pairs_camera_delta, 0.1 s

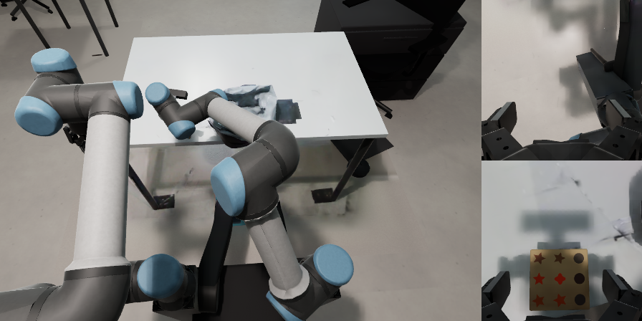R -246 -159 1172, 8 19 98, 98 16 -11, 85. L -400 -20 804, -1 66 75, 98 14 -11, 85. Camera 970, 0 -54 -84

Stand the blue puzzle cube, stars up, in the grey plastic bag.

R: position x=+2 y=-11 z=-15 rotation rx=-16.4 ry=-3.0 rz=+2.0 grip=+1 | L: position x=+0 y=+0 z=+0
